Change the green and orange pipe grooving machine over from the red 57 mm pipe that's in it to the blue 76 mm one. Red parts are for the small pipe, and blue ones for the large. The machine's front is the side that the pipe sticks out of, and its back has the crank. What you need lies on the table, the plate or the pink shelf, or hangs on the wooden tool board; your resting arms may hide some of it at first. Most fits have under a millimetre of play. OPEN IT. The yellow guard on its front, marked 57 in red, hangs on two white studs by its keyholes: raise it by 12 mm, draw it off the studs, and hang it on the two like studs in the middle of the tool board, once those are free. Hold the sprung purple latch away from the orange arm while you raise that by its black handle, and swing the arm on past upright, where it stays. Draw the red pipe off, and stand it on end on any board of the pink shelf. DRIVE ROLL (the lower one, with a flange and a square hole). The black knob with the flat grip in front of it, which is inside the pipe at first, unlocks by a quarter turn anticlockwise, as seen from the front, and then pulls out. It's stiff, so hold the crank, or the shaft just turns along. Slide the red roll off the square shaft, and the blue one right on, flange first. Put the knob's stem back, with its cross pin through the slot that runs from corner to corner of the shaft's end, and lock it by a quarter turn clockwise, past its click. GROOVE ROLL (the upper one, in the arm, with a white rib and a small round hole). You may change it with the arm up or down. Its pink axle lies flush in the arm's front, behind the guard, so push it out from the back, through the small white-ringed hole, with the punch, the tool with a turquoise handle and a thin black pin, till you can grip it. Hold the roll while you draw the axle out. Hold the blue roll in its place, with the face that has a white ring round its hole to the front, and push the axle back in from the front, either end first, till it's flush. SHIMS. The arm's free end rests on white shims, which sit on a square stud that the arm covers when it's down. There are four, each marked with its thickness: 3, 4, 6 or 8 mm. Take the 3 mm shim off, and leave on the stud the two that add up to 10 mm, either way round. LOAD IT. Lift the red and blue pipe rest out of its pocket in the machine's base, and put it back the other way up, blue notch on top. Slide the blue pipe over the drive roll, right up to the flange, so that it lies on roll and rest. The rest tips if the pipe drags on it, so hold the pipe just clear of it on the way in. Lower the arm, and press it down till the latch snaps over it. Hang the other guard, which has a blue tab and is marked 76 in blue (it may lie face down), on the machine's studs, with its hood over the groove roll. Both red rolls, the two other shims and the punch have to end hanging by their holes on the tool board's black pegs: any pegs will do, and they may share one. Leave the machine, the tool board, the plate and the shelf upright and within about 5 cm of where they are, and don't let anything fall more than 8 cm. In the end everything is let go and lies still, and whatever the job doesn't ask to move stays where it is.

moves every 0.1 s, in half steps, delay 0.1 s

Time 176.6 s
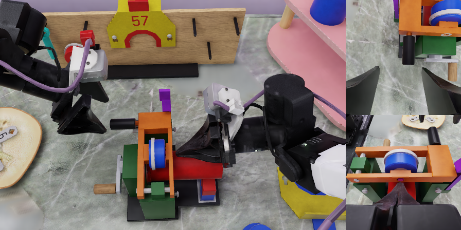C559 R500634311401516497497501600000 L469631328581559501505495400067

L503506487494502499500
L499506493
L499504498
L497504500
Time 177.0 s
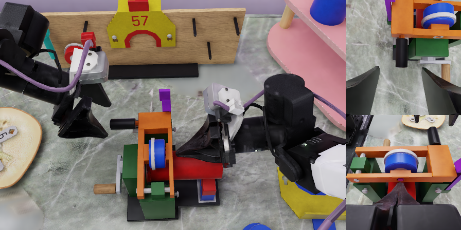C559 R500634311401516497497501600000 L470631326581558498504492400067

L497504500
L497504500
L497504500
L497504500
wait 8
R497500500
R494500499501498502500
R490500500
R487500500
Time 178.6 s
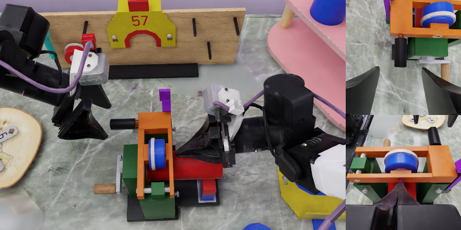C559 R500634311401516496497501600000 L469632326581558498503491400067

R486500501
R484500505
R489500509
R492502512
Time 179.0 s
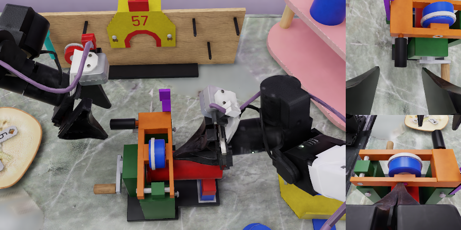C559 R498634310401515495495502600000 L469632326581558498503491400067

R493502511
R493502511
R493502511
R493502511
R493502511
R500500500500500500500
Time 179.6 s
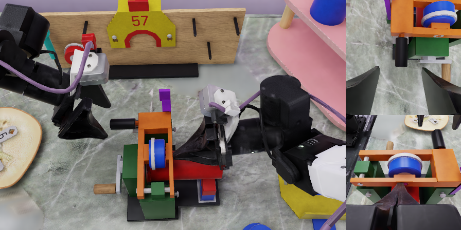C559 R498634310401515495495503600000 L469632326581558498504492400067

hold
hold
hold
R527510501494500492500 L498498501500498500480
R557520503486498486500 L497498503500498500480
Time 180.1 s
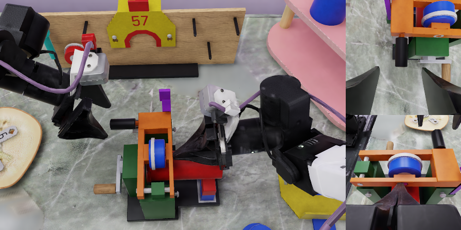C559 R498634310401516495495503600000 L469632326581558498504492400065

R558502528487502477500 L497498503500498500486
R550470552491502476500
R532448562497502477500
R510452551501498482500
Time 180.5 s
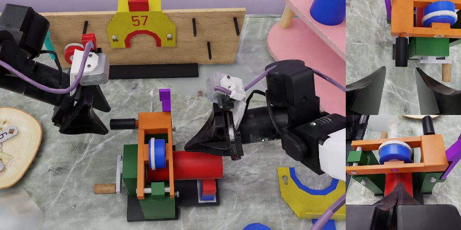C559 R503632316403524496498506600000 L469632326581558498504492400048

R502472534499498483500
R493478523500496487500
R491474520504496489500
R489472519505496493500
